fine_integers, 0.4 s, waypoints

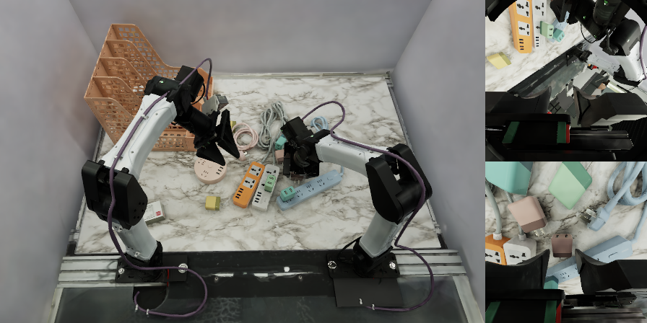R 296 -146 31, 35 -4 -94, -10 -100 0, 56. L 233 76 258, -16 -72 -67, -1 -68 73, 51. Camera -180 46 948, 50 -1 -87, -2 -100 0
29626,-14599,3148,30662,-1484,5560,5614,23325,7565,25753,23114,-947,-1871,5084

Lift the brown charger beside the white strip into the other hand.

29676,-14572,2436,30665,-1533,5368,5740,23325,7553,25742,23108,-940,-1881,4992
